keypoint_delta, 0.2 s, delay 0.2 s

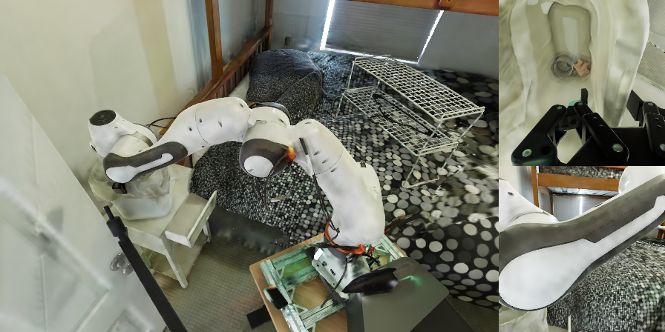R -463 773 642, -17 98 11, 9 12 -99, 52. Camera 970, 0 72 69, 100 0 0

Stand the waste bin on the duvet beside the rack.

R500502500501504454492492555
